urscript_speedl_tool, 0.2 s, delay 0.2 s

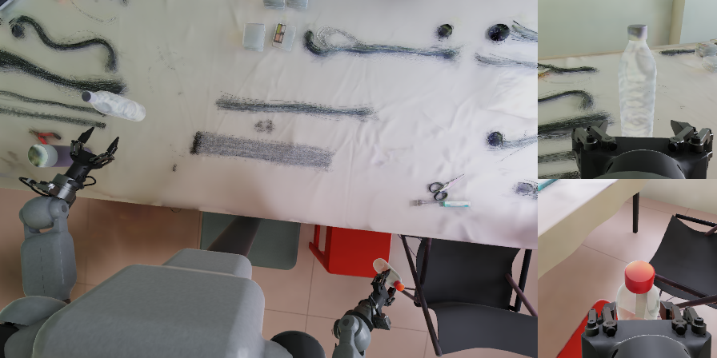R 406 972 -451, 65 71 29, 41 0 -91, 58. L -588 792 86, 32 43 85, 94 0 -35, 89. Camera 927, -7 99 -8, 100 7 0

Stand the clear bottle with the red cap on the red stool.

speedl(in_tool([-0.029, -0.001, 0.031, 0.00, 0.00, 0.00]), a=5) # right
rq_move(207) # right
speedl(in_tool([0.000, 0.000, 0.000, 0.00, 0.00, 0.00]), a=5) # left
rq_move(0) # left
